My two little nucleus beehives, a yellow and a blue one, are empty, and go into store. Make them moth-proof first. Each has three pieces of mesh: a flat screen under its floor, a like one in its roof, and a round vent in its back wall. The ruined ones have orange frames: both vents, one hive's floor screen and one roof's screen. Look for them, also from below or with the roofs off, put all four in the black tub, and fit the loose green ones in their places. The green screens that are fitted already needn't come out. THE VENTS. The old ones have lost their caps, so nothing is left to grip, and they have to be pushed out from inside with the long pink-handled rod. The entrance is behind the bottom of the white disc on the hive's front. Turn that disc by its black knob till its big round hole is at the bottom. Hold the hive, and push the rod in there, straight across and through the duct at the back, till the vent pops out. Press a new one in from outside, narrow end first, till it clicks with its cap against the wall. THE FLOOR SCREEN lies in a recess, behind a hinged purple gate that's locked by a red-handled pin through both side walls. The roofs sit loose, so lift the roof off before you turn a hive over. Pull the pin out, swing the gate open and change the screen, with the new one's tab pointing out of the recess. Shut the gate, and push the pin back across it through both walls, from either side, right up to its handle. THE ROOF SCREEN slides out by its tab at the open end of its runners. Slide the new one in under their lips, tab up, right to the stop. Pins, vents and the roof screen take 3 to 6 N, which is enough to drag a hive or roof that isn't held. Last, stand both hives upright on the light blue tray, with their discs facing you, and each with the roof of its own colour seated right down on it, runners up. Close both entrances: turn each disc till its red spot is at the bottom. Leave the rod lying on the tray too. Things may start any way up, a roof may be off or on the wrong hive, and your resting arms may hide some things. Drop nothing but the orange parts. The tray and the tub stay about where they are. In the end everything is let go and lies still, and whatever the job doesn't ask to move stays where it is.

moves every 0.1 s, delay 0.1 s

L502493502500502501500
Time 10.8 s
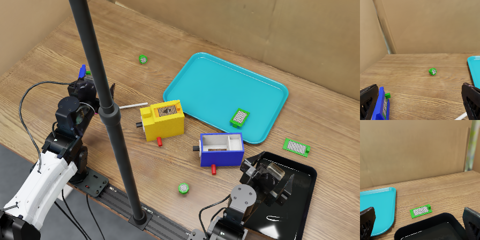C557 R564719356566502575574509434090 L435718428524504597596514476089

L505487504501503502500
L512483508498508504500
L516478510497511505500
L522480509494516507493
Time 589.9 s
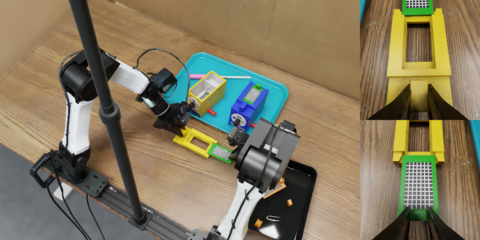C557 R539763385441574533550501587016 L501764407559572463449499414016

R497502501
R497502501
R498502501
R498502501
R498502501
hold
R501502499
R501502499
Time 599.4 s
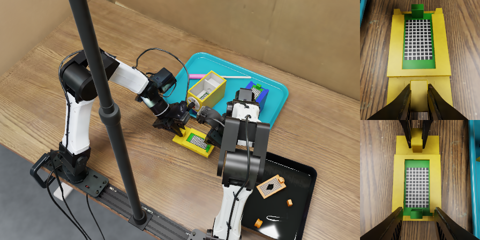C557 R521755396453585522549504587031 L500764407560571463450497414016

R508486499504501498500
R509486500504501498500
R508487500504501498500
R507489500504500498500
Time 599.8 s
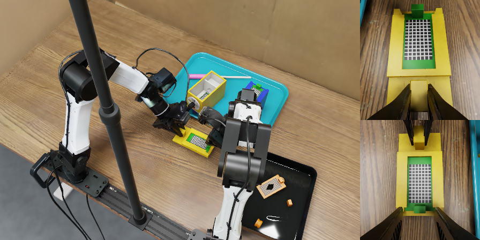C557 R522755395453585522550505587031 L500764407560571463450497414016

R505489501504500498500
R505489502504499498500
R505488502505499498500
R505488503505500498500
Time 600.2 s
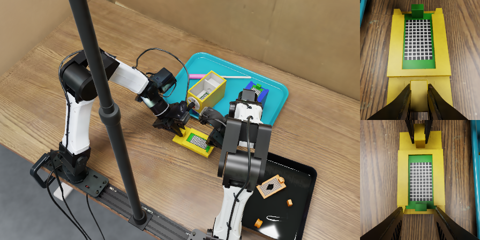C557 R522755395453586522550506586031 L500764407560571463450497414016

R504490502504500498500
R502495500
hold
R501501499
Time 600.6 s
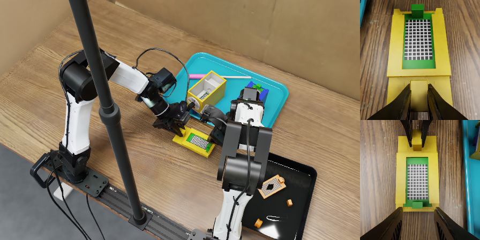C557 R523752395454585525550502587031 L500764407560571463450497414016

R501501499
R501501499
R501501499
R501501499
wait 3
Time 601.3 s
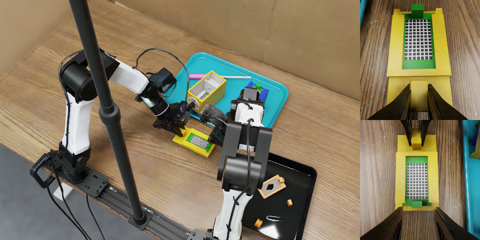C557 R524752395455586525550501587031 L500764407560571463450497414016

hold
R504499497 L503490504502501498490
R508497494 L506480507504501497490
R517493490 L506472507503499497490
R523489487 L505466506502498497490
R529485485 L500460500500495497490
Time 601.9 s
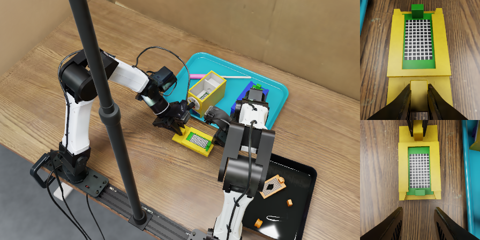C557 R529750391455586524552504585031 L499763409557575465451497413016

R532482485504497500500 L498455496498494496490
R526483492505496500500 L498458494497495495490
R524483494506495500500 L497455491497491494490
R523483494505495500500 L495452491497486494490
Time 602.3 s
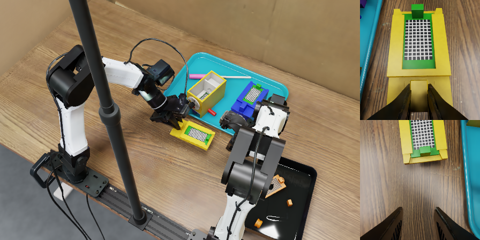C557 R539746385455587523552505585031 L498753409558576471458498409016

R516487497505496500500 L496459491496488494490
R512489501506497500500 L501457495497485493490
R507491501504497501500 L502459496497482494490
R506492502504498501500 L504457498497478494490
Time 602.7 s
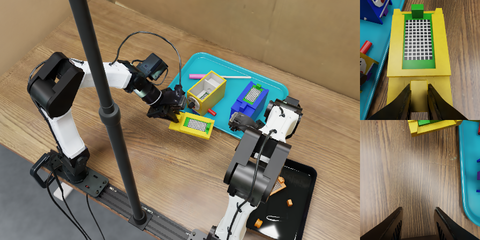C557 R544743382455586523551504586031 L496743409564575483474500403016

R503494505504498501500 L506456500497476493490
R500496506503498501500 L510459503496475493490
R499496506503499501500 L512459506496475494490
R499496506 L510468505496482494490
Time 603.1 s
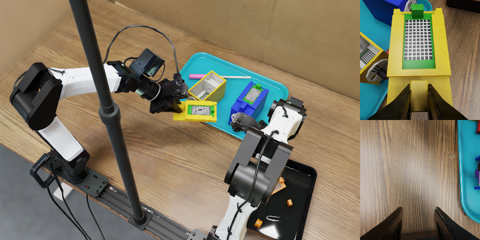C557 R545743382455586524550502586031 L499732411569572502500502400016

R499497505 L514464509498481493490
R499497505 L518458511500479491490
R499498504 L523461513499476492490
R499499502 L523469516498474494490
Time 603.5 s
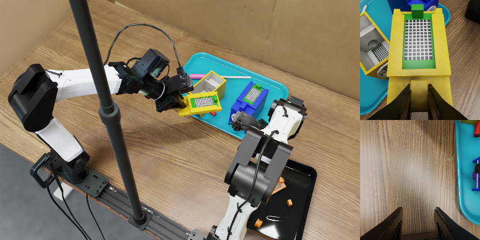C557 R545742382455586525550501587031 L502729414568572513518501402016

L524475519498473495490
L526481521498472495490
L530486523498472495490
L533487525499471494490
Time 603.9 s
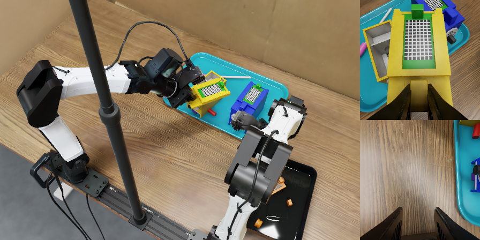C557 R545742383454585525550501587031 L510725419562572530543500410016

L532490528499473494490
L528492529500475494490
L519490522501483494490
L510488522501487494490
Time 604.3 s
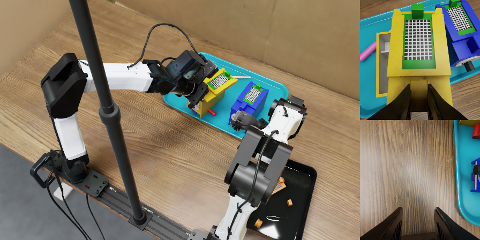C557 R545742383454585525550501587031 L519728427552572545565500424016

L505487521501490494490
L504487522501492494490
L503488518501494495490
L500491513501497496490
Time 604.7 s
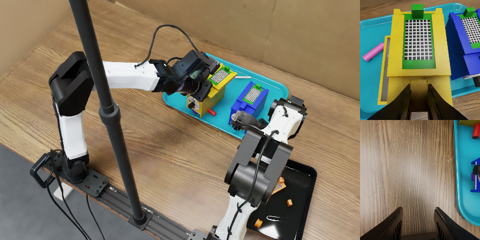C557 R545742383454585525550501587031 L520729432548572551573499432016

L500492508501500497490
L499494505501501498490
L497499503500502500490
L495501502500503501490
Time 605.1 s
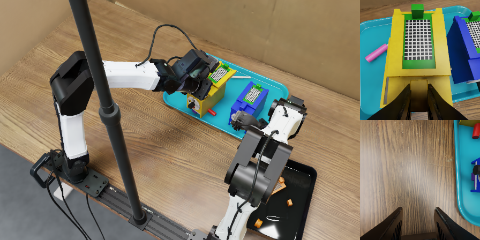C557 R545742383454585525550501587031 L520729433548571552574499433016

L494504501500503502490
L494505500500503502490
L495502500500503501490
L497499501
L497498501
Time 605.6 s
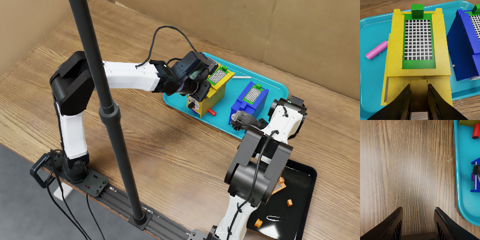C557 R545742383454585525550501587031 L519731432547572551574500432016

L498497502
L498497502
L498497501
L498497500
L499496499
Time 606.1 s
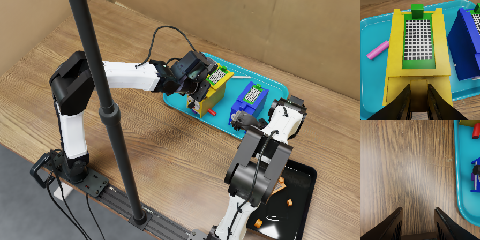C557 R545742383454585525550501587031 L518731433547572551573501432016

L501494499
L501494499
L500494500
L500494500
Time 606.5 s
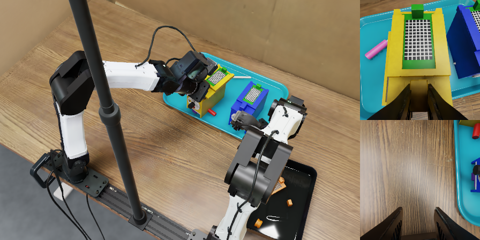C557 R545742383454585525550501587031 L518732432547573550572501430016

L500494501
L500496500
L500498500
hold
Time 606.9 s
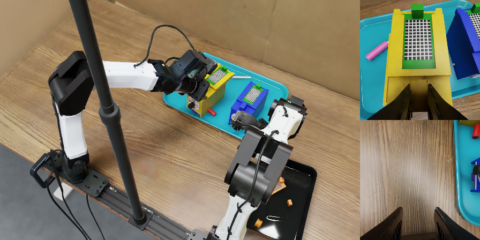C557 R545742383454585525550501587031 L518730432548572550572500430016

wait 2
L498501503
L496502505
L492507508
L489510509
L492510505
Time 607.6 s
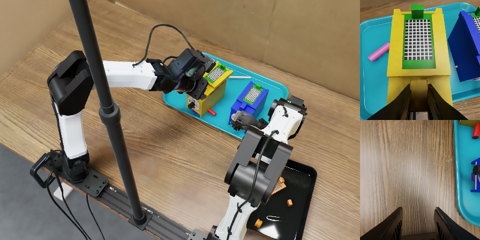C557 R545742383454585525550501587031 L517731435549571551573500431016

L495511503499500502490
L498510501
L497512501
L496515501
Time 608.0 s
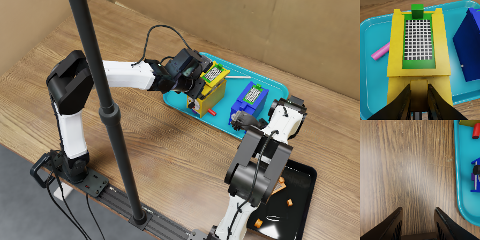C557 R545742383454585525550501587031 L515733436548571552573500432016

L496516501498501503490
L498514501498501503490
L499514501
L499516500499501502490
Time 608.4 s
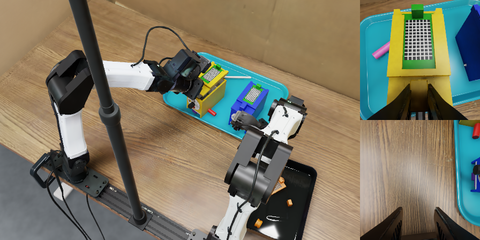C557 R545742383454585525550501587031 L514734437548571552573500432016

L499517499
L498517498
L499515499498500502490
L500513499
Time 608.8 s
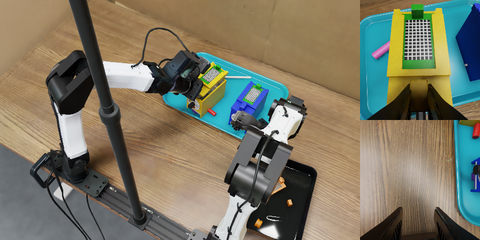C557 R545742383454585525550501587031 L514735437549570552573500432016

L499514499498500502490
L499513499498500503490
L500511499
L500508500
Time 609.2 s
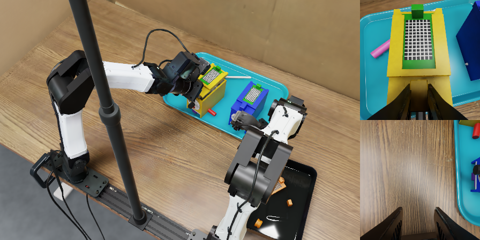C557 R545742383454585525550501587031 L514737437548571551573500432016

L500503500
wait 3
L501502500
L501504500
L501505500
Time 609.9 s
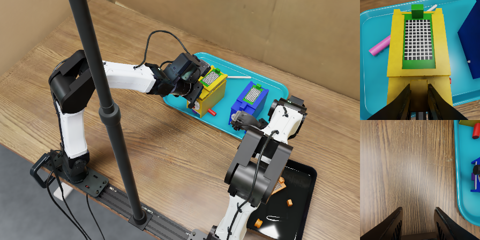C557 R545742383454585525550501587031 L514739437547572551573500432016

L501505500
L500506500
L500508500
L499507499
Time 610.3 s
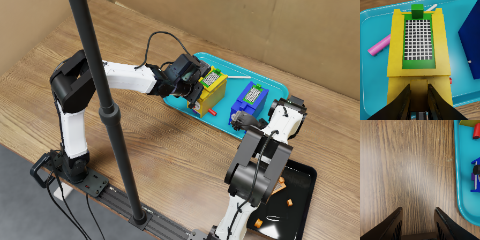C557 R545742383454585525550501587031 L514739437548572551573500432016

L499507499
L499505499
L499504499
L499504500
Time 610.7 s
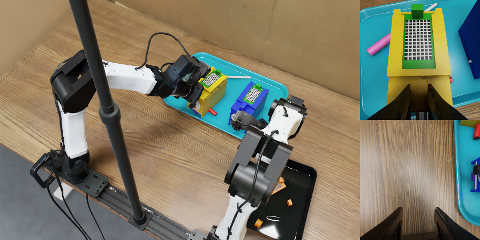C557 R545742383454585525550501587031 L514740437548572551573500432016

L499504499
L499503499
L499503499
L499503500
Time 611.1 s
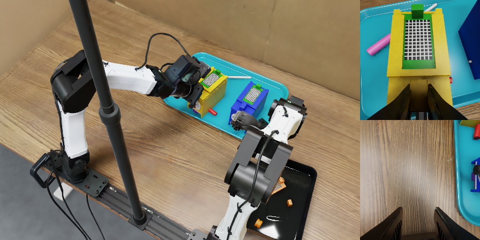C557 R545742383454585525550501587031 L514740437548572551573500432016

L499503499
L499503499
L499502500
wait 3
L500500500500500500526
L500500500500500500526
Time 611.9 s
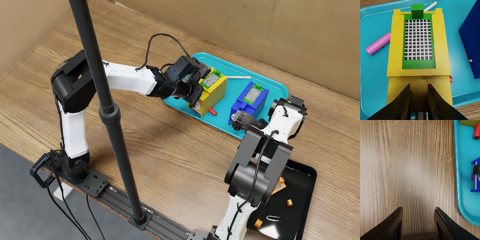C557 R545742383454585525550501587031 L514741437548572551573500432021

L500500500500500500520
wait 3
L500494495
L499489489
L496485488
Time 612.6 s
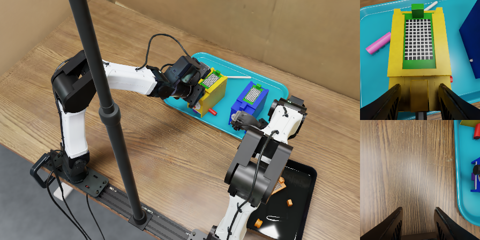C557 R545742383454585525550501587031 L514741437547572551573500432041

L493481488
L493477489501501497500
L494473489502501495500
L497477491502501495500
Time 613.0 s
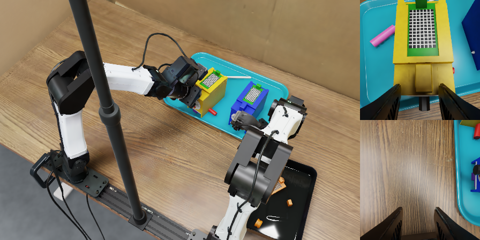C557 R545742383454585525550501587031 L510740435545574550573502432041

L499483492501501496500
L501488493
L502489494
L503487494501501497500
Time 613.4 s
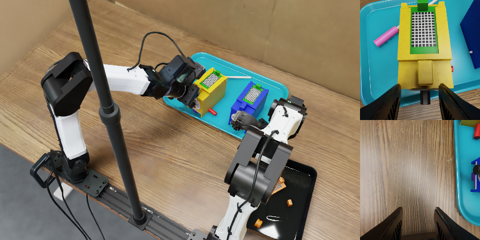C557 R545742383454585525550501587031 L509738434545574550573501432041

L503487494501501497500
L503487495501501497500
L503488496501501497500
L502492498
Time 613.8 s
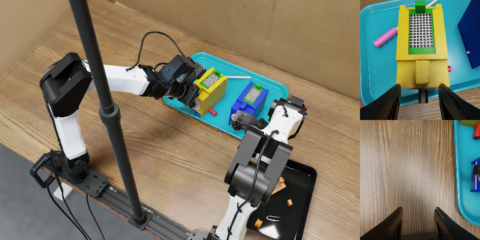C557 R545742383454585525550501587031 L510736433547572551573501432041

L501497498
hold
hold
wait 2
R500500500500500500540 L496499497500500499510
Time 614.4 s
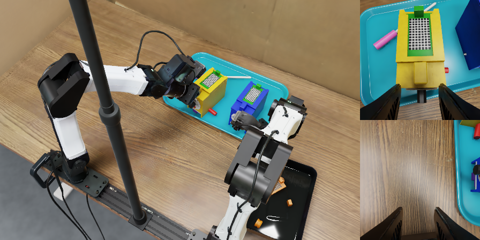C557 R545742383454585525550501587031 L510735433547572551573500432041

R500500500500500500540 L492500494500500499510
R500500500500500500537 L482500487500500500522
R500500500500500500519 L477500483500500500518
R500500500500500500509 L480500486500500500508
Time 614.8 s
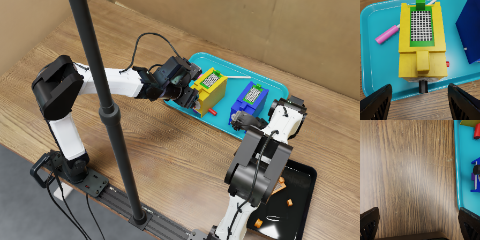C557 R545742383454585525550501587089 L505735429548572550573500431068

L482501488500500500517
L484503490500500500517
L485504490500500501508
L488503492
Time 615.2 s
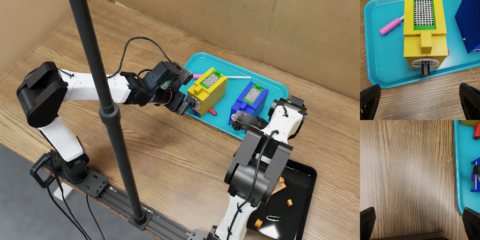C557 R545742383454585525550501587089 L499734424548572550572500431085

L490503494
L491504496
L492504496
L492504496
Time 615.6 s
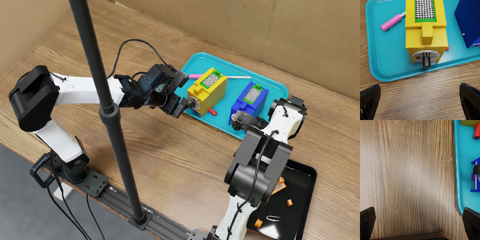C557 R545742383454585525550501587089 L496734422549571550572499431085

L492504496
L492503497
L495503498
L497503500
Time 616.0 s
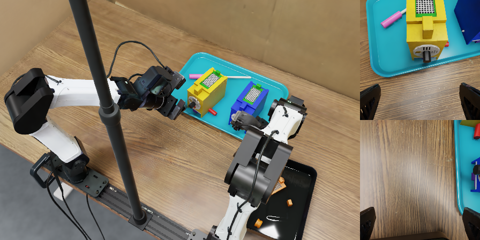C557 R545742383454585525550501587089 L494734421549571550572499431085

L498504501
L497504502
L498504501
L498504502
L498504502
L498504501
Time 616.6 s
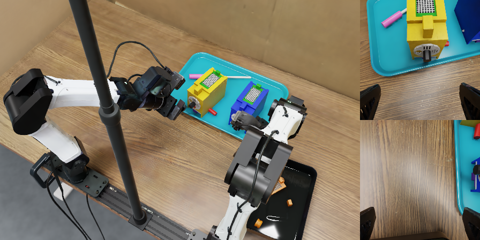C557 R545742383454585525550501587089 L494734421549571550572500431085

L499503501
L500502501
hold
hold
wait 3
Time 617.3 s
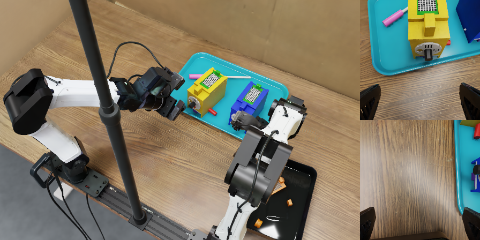C557 R545742383454585525550501587089 L494735421548572551573500431085

hold
hold
hold
hold
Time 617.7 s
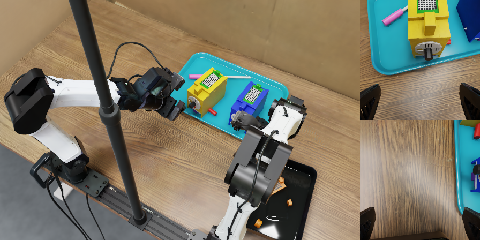C557 R545742383454585525550501587089 L494735421548572550573500431085

hold
hold
hold
hold
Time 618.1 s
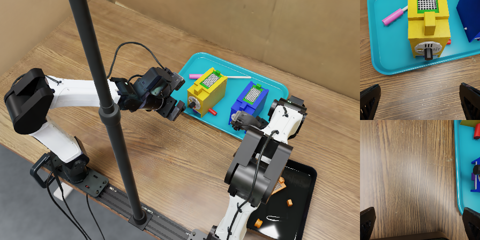C557 R545742383454585525550501587089 L494735421548572550573500431085

hold
hold
hold
hold
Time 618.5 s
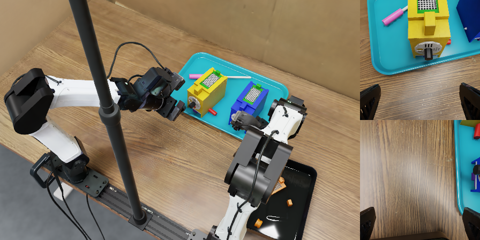C557 R545742383454585525550501587089 L494735421548572550573500431085

hold
hold
hold
hold
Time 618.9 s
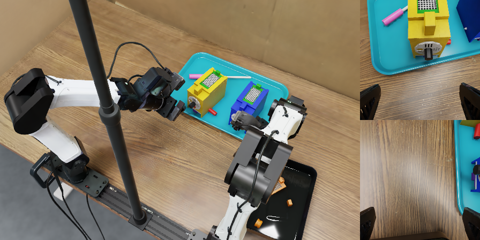C557 R545742383454585525550501587089 L494735421548572550573500431085

done
